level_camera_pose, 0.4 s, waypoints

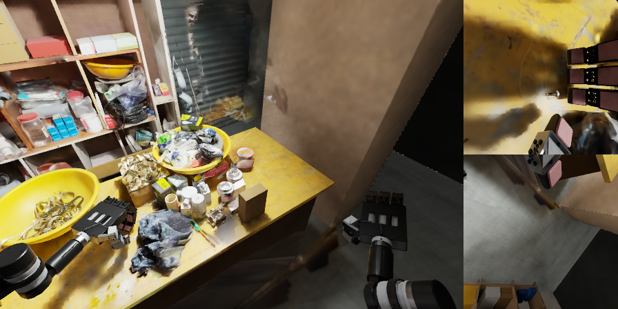R 458 671 418, -21 62 76, 97 6 21, 117, tips -37 85 167, 69 210 227, 67 239 202, 64 257 170. L -415 781 484, 83 51 21, 42 -34 -84, 44, tips -20 -100 155, -26 -142 157, -34 -163 133, -34 -183 108. Base. Camera 816, 0 62 78, 100 0 0
R615668355479562576597506521117t500500500i500500500m500500500r500500500 L396695371583551521542466416044t500500500i500500500m500500500r500500500 B500500500

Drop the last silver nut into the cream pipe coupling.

R615668354479562575597507522117t499500499i499500500r499500500 L396699371583551521542466416043m502501499
